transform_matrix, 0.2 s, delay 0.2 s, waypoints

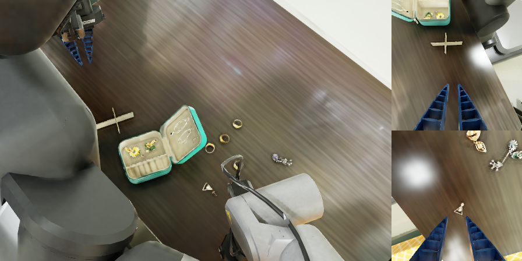R 238 -270 45, 0 0 -100, 94 -35 0, 30. L 224 268 104, -18 -47 -86, -94 34 0, 15. Camera 32 -357 955, 28 35 -89, 78 -62 0
right matrix: 0.348 0.937 -0.004 0.238 0.937 -0.348 0.000 -0.270 -0.001 -0.004 -1.000 0.045; gripper: 0.030
left matrix: -0.296 -0.939 -0.177 0.224 -0.812 0.344 -0.471 0.268 0.503 0.004 -0.864 0.104; gripper: 0.015

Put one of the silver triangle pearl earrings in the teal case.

right matrix: 0.340 0.941 -0.003 0.237 0.941 -0.340 0.002 -0.271 0.001 -0.003 -1.000 0.043; gripper: 0.029
left matrix: -0.305 -0.936 -0.174 0.224 -0.810 0.351 -0.470 0.269 0.501 -0.002 -0.866 0.104
